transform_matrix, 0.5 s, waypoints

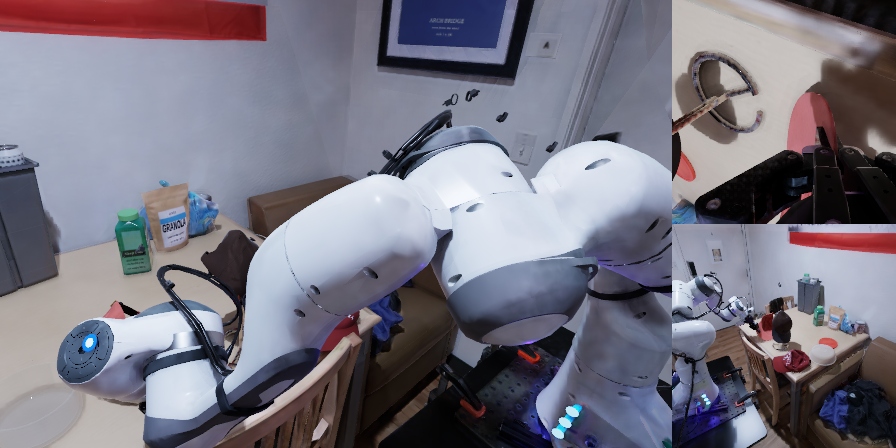R 507 481 85, 42 -41 -81, -18 83 -52, 1. Camera -54 625 691, 68 -59 -43, -63 -77 7
matrix: -0.888 -0.184 0.422 0.507 -0.368 0.833 -0.413 0.481 -0.276 -0.522 -0.807 0.085; gripper: 0.001

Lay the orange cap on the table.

matrix: -0.883 -0.173 0.437 0.513 -0.375 0.821 -0.432 0.482 -0.284 -0.545 -0.789 0.071; gripper: 0.000
